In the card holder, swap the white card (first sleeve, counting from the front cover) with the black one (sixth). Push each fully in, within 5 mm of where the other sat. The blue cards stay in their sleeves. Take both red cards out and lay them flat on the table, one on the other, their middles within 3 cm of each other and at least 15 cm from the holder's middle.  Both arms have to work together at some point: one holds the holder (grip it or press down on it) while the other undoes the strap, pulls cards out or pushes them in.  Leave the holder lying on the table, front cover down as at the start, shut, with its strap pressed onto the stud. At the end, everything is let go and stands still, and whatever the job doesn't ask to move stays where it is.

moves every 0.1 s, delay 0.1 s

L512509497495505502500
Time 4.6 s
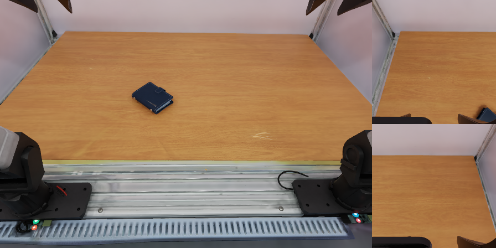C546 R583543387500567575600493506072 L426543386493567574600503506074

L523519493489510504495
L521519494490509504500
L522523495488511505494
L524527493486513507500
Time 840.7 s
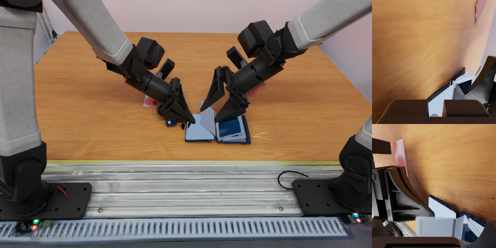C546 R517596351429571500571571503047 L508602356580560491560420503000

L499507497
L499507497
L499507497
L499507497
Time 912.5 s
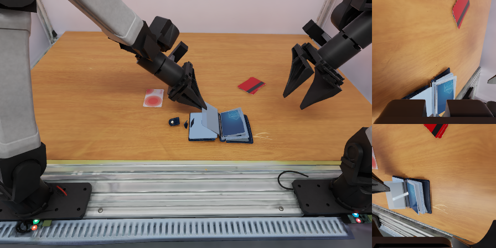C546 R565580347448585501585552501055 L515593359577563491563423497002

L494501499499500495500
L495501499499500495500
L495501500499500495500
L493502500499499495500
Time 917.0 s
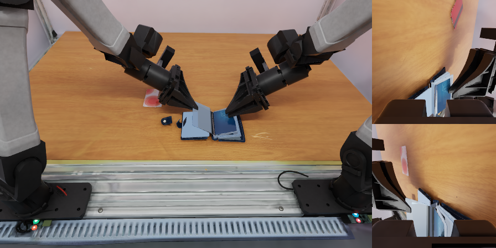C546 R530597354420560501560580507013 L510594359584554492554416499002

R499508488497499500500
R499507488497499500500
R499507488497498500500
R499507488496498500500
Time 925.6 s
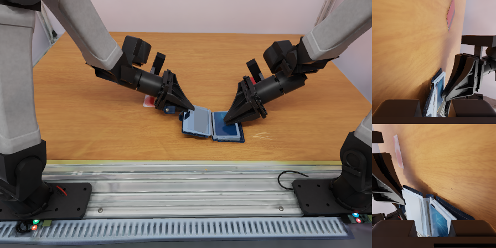C546 R529600349418557494557582501011 L507595359591542494542409502009

R504508501501501495500 L487496502502500502500
R504508501501501495500 L489496504503499501500
R504508501501501495500 L492492502503499508495
R505508501501501496500 L494488500502498516495
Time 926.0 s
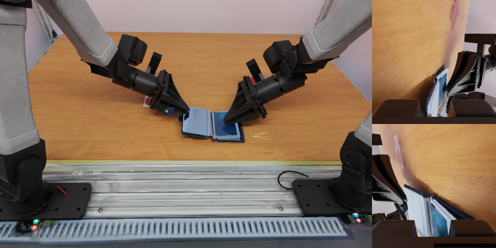C546 R529600349418557494557582501011 L503595358589546493546411504005

R505508501501501495500 L499487506506499512500
R505508502501501495500 L504488513510500505500
R505508502501501496500 L505493511507500501500
R505507502501501496500 L503495507504500500500
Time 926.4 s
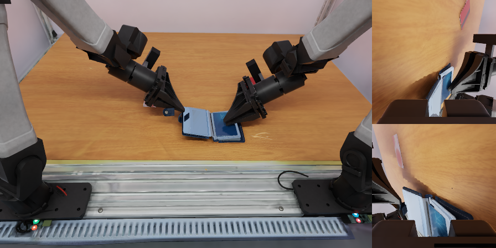C546 R528600349418557493557582500011 L501593358582556495556418505000

R505507502501501496500 L504494506503500500500
R505507502501501496500 L504493505503500499500
R505507502501501496500 L504493505503501499500
R505507502501501496500 L503493504
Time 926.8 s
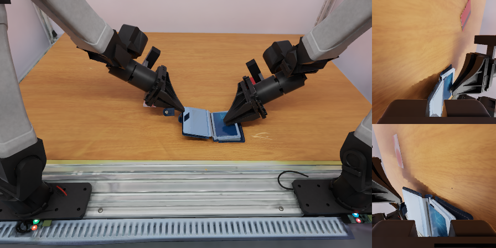C546 R528600349418557493557582500011 L501593358582557496557418504000

R505507502502501496500 L502495503
R505507502502501496500 L501498500
R505507502501501496500
R505507502501501496500
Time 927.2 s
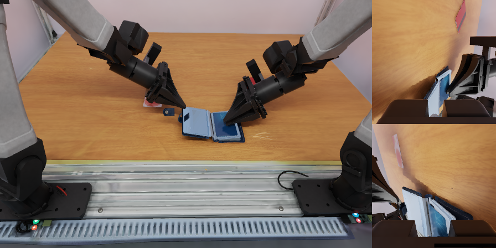C546 R528600349418557493557582500011 L502592359582557497557418501000

R505507502501501496500
R505507502501501496500
R505507502501501496500 L502504499499500501500
R505507502501501496500 L503508499499500503500
R505507502502501496500 L504512499499499504500
R504507502502501496500 L504515500499499505500
R505507502501501496500 L502517501499499505500
R505507502501501496500 L500519502498498504500
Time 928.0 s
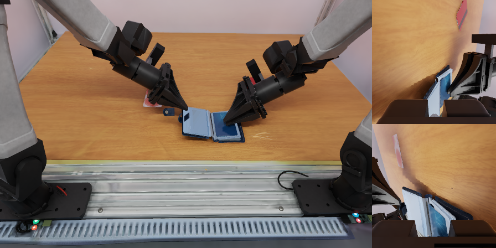C546 R528600349418557493557582500011 L503593358581558497559419500000

R505507502501501496500 L497521502498498503500
R505507502501501496500 L496522501498498502500
R505507502501501496500 L496520499497499502500
R505507502501501496500 L495521496496499503500
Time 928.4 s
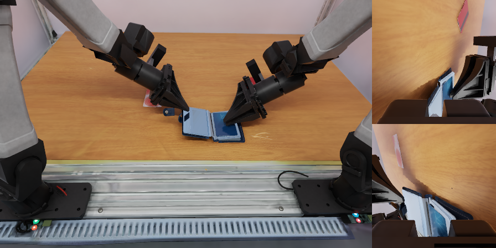C546 R528600349418557493557582500011 L504594360581559498559419498000

R505507502501501496500 L494522496496499503500
R505507502502501496500 L494524496496499503500
R505507502502501496500 L493525495495499503500
R505508502501501496500 L493524495495499504500
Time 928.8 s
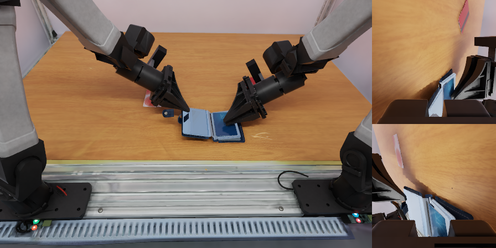C546 R528600349418557493557582500011 L504596360581558498558419498000

R505508502501501495500 L493522494495499504500
R505508502501501495500 L493520494496499503500
R505508502502501495500 L493519495496499503500
R505508503502501496500 L493519494496499503500
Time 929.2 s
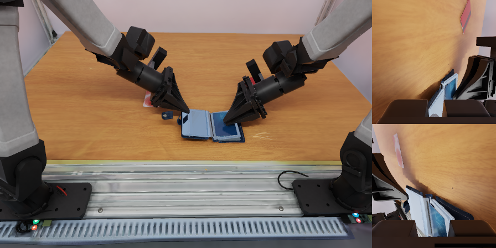C546 R528600349418557493557582500011 L504597360581558498558419498000

R505508502501501495500 L494519494496499503500
R505508502501501495500 L494518493496499504500
R505508503502501495500 L494514494496499503500
R506509503502501495500 L495510495497499503500
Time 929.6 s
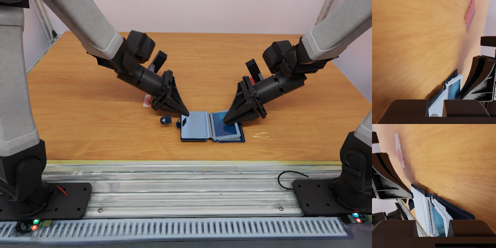C546 R528599349418556493556583500010 L504599359581559497559419499000

R506509503502501495500 L497505497
R506509503502501494500 L498502500
R506510503502501494500
R506510504502501495500
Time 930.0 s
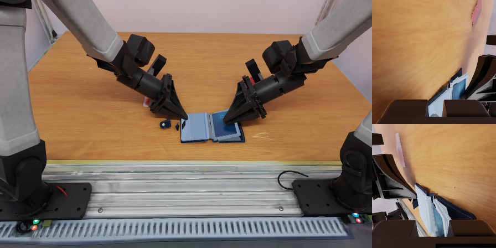C546 R528599349418556493556583500010 L503601358580560496560420501000

R506509504502501495500
R506509504502502494500 L499503500
R506509504502501494500 L498505499499499501500
R506509504502501494500 L498507498498499502500
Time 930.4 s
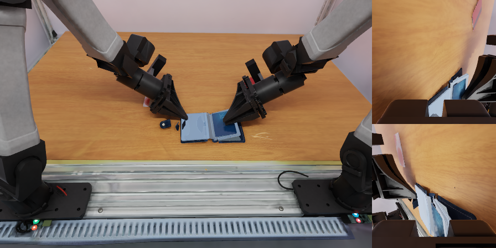C546 R528599349418556493556583500010 L503601358580560496560420501000

R506509504502501495500 L498509498498499502500
R506509504502501495500 L497511497497499502500
R506509504502501495500 L497513496496499503500
R506509504502501495500 L497512496496500503500
R506509504502501495500 L497512496497499503500
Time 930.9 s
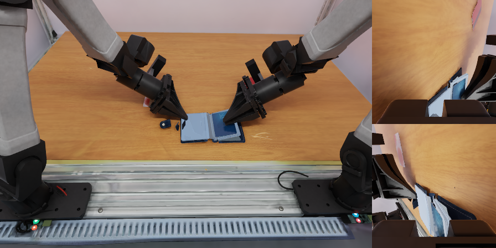C546 R528599349418556493556583500010 L503601358580559495559420502000

R506509504502501495500 L498512497498499503500
R506509504502501495500 L497512496497499504500
R506509504502501495500 L497512496497499504500
R506509504502501495500 L498512496498499504500
R506509504502501495500 L498512496498499503500
R506509504502501495500 L497512496497499504500
R506509504502501495500 L497512496497499504500
R506509504502501495500 L497512496498499504500
R506509504502501495500 L498512497498499503500
R506509504502501495500 L497512496497499504500
R506509504502501495500 L497512496497499504500
R506509504502501495500 L500512496498499504500
R506509504502501495500 L502511497498499503500
R506509504502501495500 L503511497498499504500
R506509504502501495500 L505511498498499504500
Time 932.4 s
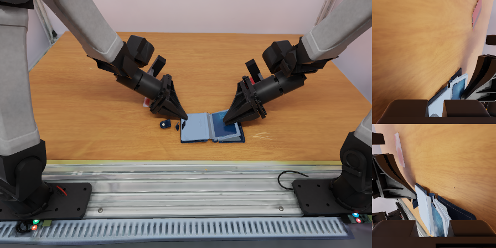C546 R528599349418556493556583500010 L503601358581559495559419502000

R506509504502501495500 L506511498498499504500
R506509504502501495500 L509510498498499504500
R506509504502501495500 L508510498499499504500
R506509504502501495500 L508511498499500504500
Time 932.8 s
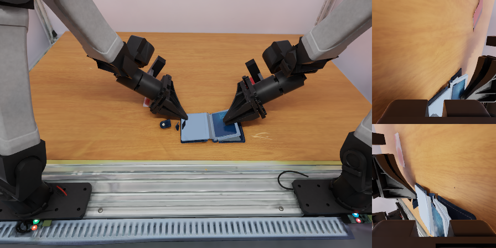C546 R528599349418556493556583500010 L503601358581559494559419504000

R506509504502501495500 L508511498500500504500
R506509504502501495500 L508510498500500503500
R506509504502501495500 L507511498501500504500
R506509504502501495500 L507511498501500504500
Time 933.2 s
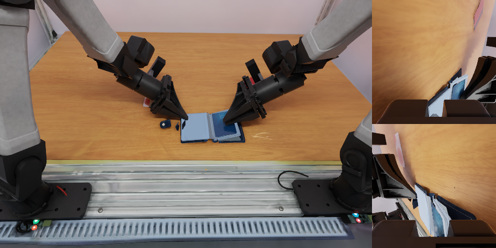C546 R528599349418556493556583500010 L503601358581559494559419505000

R506509504503501495500 L507510498501500504500
R506509504502501495500 L507511498501500504500
R506509504502501495500 L507511498501500504500
R506509504502501495500 L507511498501500504500
R506509504502501495500 L507511498501500504500
R506509504502502495500 L507511498501501504500
R506509504503501495500 L507511498501501504500
R506509503502501494500 L507510498501500504500
R506509503502501494500 L507509498501500504500
R506509504502502495500 L507508498501501504500
R506509504502501495500 L507506498501500504500
R506509503502501494500 L507505498501500504500
R506509503502501495500 L507505498501501503500
R506509504502501495500 L507505498502501503500
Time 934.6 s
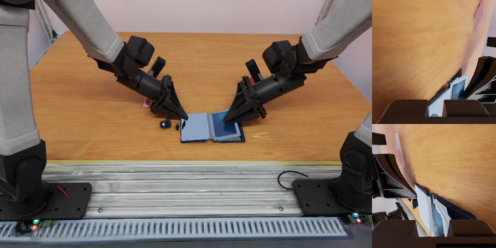C546 R528599349418556493556583500010 L503601358581559494559420506000

R506509504502501495500 L507505498502501503500
R506509504502501495500 L507505498502501503500
R506509504503501495500 L507505498502501503500
R506509504503501495500 L507505498502501503500
R506509504502501495500 L507505498502501503500
R506509503502501494500 L507505498502501503500
R506509504502501495500 L507505498502501503500
R506509504502501495500 L507505498502501503500
R506509504502501495500 L507505498502501503500
R506509504503501495500 L507505498502501503500
R506509504503501495500 L507505498502501503500
R506509503502501495500 L508503498502501503500
R506509503502501494500 L508502498502501503500
R506509503502501494500 L509501498502501503500
R506509504502502495500 L509499498502501503500
R506509504503501495500 L510498498502501503500
R506509503502501494500 L510497498502501503500
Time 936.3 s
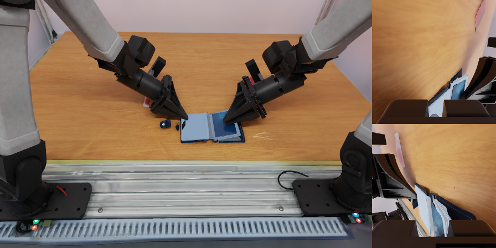C546 R528599349418556492556583500010 L504601358580560494560420507000

R506509503502501494500 L510497498502501502500
R506509504502501495500 L510497498503501501500
R506509504503501495500 L510497498
R506509504503501495500 L510497498
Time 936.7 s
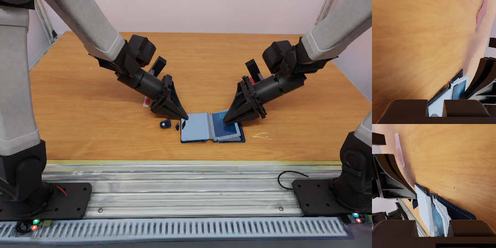C546 R528599349418556492556583500010 L504601358579561494561421507000

R506509503502501495500 L510497498
R506509503502501494500 L510497498
R506509503502501494500 L510497498
R506509504502501495500 L510497498
R506509504503501495500 L510497498
R506509504503501495500 L510497498
R506509504502501495500 L510497498
R506509503502501494500 L510497498
R506509503502501495500 L509497498
R506509504503501495500 L509497498
R506509504502501495500 L510495498
R506509503502501494500 L510493498
R506509504502501495500 L511492498
R506509504503501495500 L511490498
R506509504503501495500 L511490498
R506509503502501495500 L510490499
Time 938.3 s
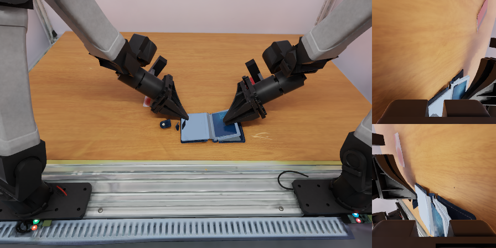C546 R528599349418556492556583500010 L504601358578562495562422506000

R506509503502501494500 L510491499
R506509503502501495500 L510491499
R506509504502501495500 L510491499
R506509504502501495500 L510491499
R506509504502501495500 L509491500
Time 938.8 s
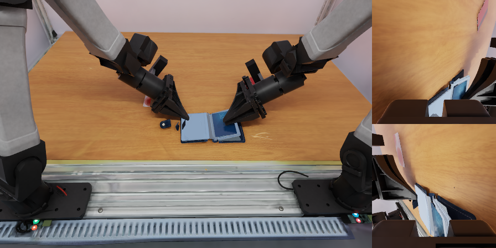C546 R528599349418556492556583500010 L504601358578563495563423506000

R506509504503501495500 L506491502
R506509504503501495500 L503491504
R506509503502501494500 L502492504
R506509503502501494500 L502492504
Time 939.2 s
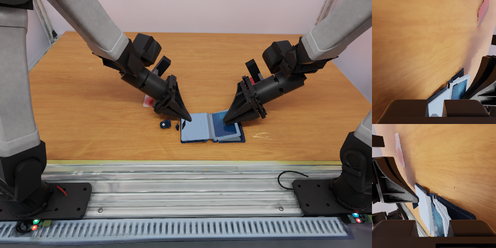C546 R528599349418556492556583500010 L506601357577563494564423505000

R506509504502501495500 L502492504
R506509504503501495500 L502493504
R506509504503501495500 L502494504
R506509504502501494500 L501496502
R506509503502501494500 L500497501
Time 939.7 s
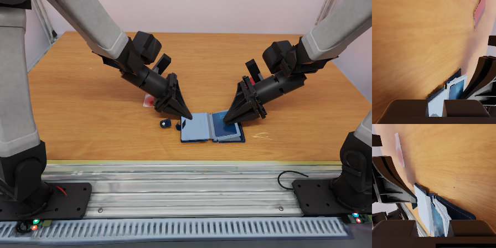C546 R528599349418556492556583500010 L506600357578563495563423504000

R506509504503501495500 L500498501
R506509504503501495500
R506509504502501495500
R506509503502501495500
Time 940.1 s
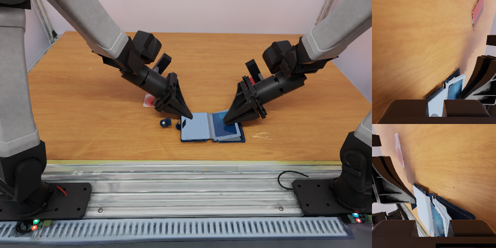C546 R528599349418556492556583500010 L506599357578562494562422504000

R506509503502501495500
R506509503502501495500
R506509503502501495500
R506509503502501495500
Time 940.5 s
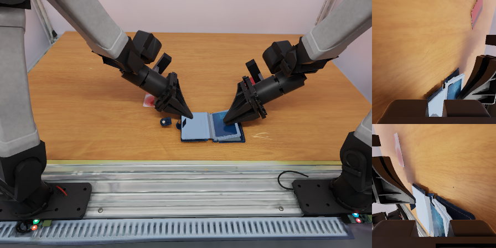C546 R528599349418556492557582500010 L507599357578562494562422504000

R506509503502501495500
R506509503502501495500
R505509503502501495500
R506509503502501495500
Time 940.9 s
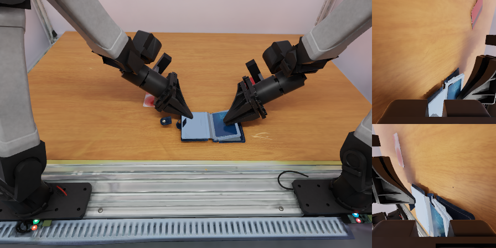C546 R528599349418557493557582500010 L507599357578562494562422504000

R506509503502501495500
R505509503502501495500
R505509503502501495500
R505509503502501495500
R505508503502501495500 L500499501501500507510
R505508503502501495500 L499498502502500514510
R505509503502501495500 L498497505505500520515
R505509503502501495500 L498499507508501522509
R506508503502501495500 L499501509509501522515
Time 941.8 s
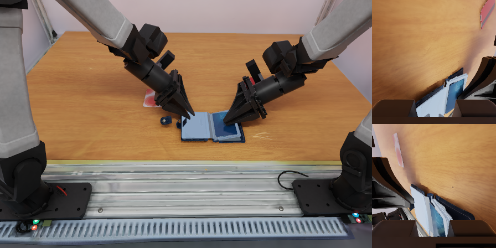C546 R528600349418557493557582500010 L507598357569572491572431507017

R505508503502501495500 L499503509509501521508
R505508503503501495500 L499505508507500521514
R505508503502501495500 L498507506506500522508
R505508503502501495500 L498510506505500522515
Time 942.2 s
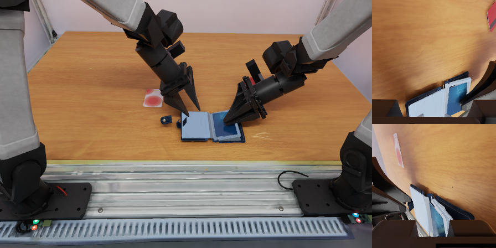C546 R528600349418557493557582500010 L508595358553584494585447503036

R505508503503501495500 L497514505503500523508
R505508503503501495500 L496520503501500525511
R505508503502501495500 L496522503501499526505
R505508503502501495500 L496522503502499526510
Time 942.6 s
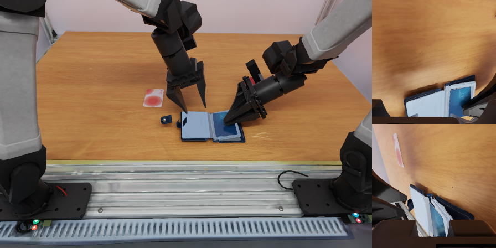C546 R528600349418557493557582500010 L510595359534594495594466500052

R505508503503501495500 L496521504502499526506
R505508503503501495500 L494518504502498519500
R505508503502501495500 L494516504502498512500
R505508503502501495500 L491514501501498508500
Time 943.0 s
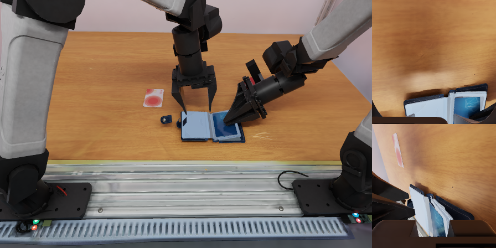C546 R528600349418557493557582500010 L511597360516599496599484499060

R505508503503501495500 L493513500500499507500
R505508503503501495500 L493513498499500506500
R505508503502501495500 L494512498498500505500
R505508503502501495500 L495511497498500504500
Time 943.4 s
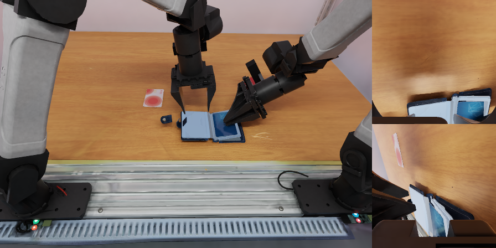C546 R528600349418557493557582500010 L510598361513599498599487500060

R505508503503501495500 L497507497499500503500
R505508503503501495500 L499503498
R505508503502501495500 L499502498
R505508503502501495500 L499502498
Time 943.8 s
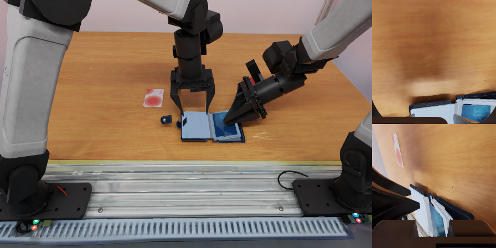C546 R528600349418557493557582500010 L509600360510599497599490500060

R505508503503501495500 L499502499
R505508503503501495500 L499502499
R505508503502501495500 L499502499
R505508503502501495500
R505508503503501495500
R505508503503501495500
R505508503502501495500 L500503499499500503500
R505508503502501495500 L499506499499500507500
R505508503502501495500 L501507500500500508500
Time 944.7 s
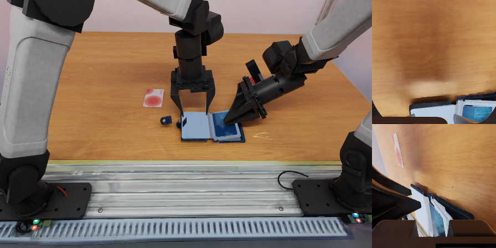C546 R528600349418557492557582500010 L509601360508600496600492501060

R505508504503501495500 L501508501501500509500
R506509504503501495500 L501507501502500506500
R506509504502501495500 L501506501502500503500
R506509504502501495500 L501504501
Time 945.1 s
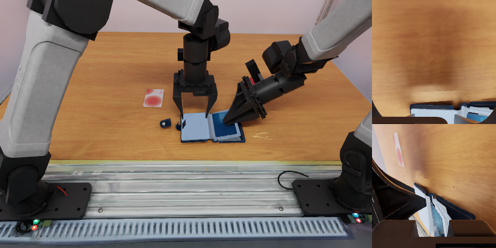C546 R528599349418556492557582500010 L509603360499600496600501500060

R506509504503501495500 L501505500
R506509504503501495500 L501505500
R506509504502501495500 L501505500
R506509504502501495500 L501505500
R506509504503501495500 L501505500
R506509504503501495500 L501505500
R506509504502501495500 L501505499
R506509504502501495500 L501504500
R506509504503501495500 L500504499
R506509504503501495500 L500504499
R506509504502501495500 L500504499
R506509504502501495500 L500504499
R506509504503501495500 L500504499
R506509504503501495500 L500504499
R506509504502501495500 L500504499
R506509504503501495500 L500504499
R506509504503501495500 L500504499
R506509504502501495500 L500505499500500498500
R506509504502501495500 L501505499500500495500
R506509504503501495500 L500505499500500496500
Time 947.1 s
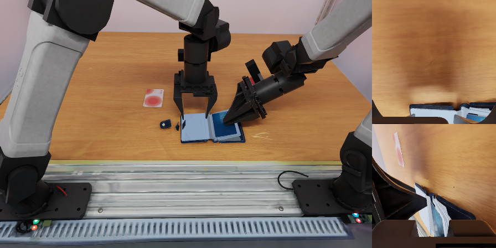C546 R528599349418556492557582500010 L509604360499600496600501500059

R506509504503501495500 L499505499
R506509504502502495500 L498505499
R506509504502502495500 L498505499
R506509503502501495500 L498505500
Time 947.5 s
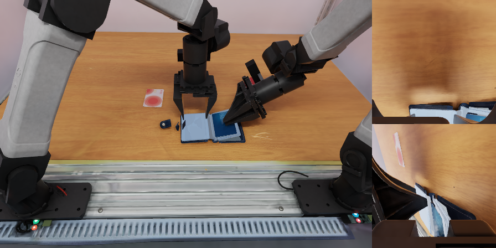C546 R528599349418556492556583500010 L509604360501600497600499500059

R506509504502501495500 L498505500
R506509504503501495500 L499505500
R506509504503501495500 L498505500
R506509504503501495500 L499505500
R506509504503501495500 L498505500
R506509504502501495500 L498505500
R506509504503501495500 L499505500
R506509504503501495500 L498505500
R506509504503501495500 L498505499
R506509504503501495500 L499505500
R506509504503501495500 L498505500499500498495
R506509504503501495500 L498505500499500498495
R506509504503501495500 L498505500
R506509503502501495500 L498505499
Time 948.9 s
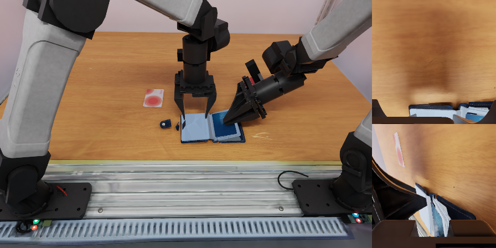C546 R528599349418556492556583500010 L509604360501600497600499500054

R506509504503501495500 L498505499
R506509504503501495500 L498505499
R506509504503501495500 L498505499498500499495
R506509504503502495500 L498505499498500499495
R506509503503501495500 L498505500498500499495
R506509503502501494500 L499505499
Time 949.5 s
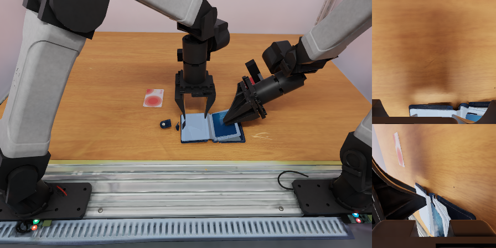C546 R528599349418556492556583500010 L509604360501600497600499500051

R506509503502501494500 L499505499
R506509504503502495500 L499505499
R506509505503501495500 L499505499499500499495
R506509503502501495500 L499505499499500499505
R506509504503501495500 L499505499
R506509504503501495500 L499505499498500498505
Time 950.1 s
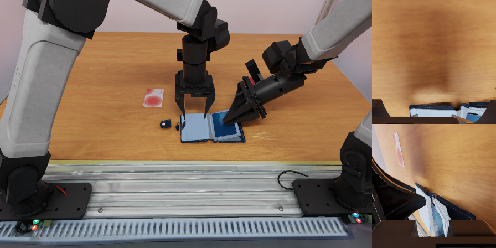C546 R528599349418556492556583500010 L509604360501600497600499500049

R506509504503501495500 L499505499
R506509504503501495500 L500505499
R506509504503501495500 L500505499499500498505
R506509504503501495500 L500505499
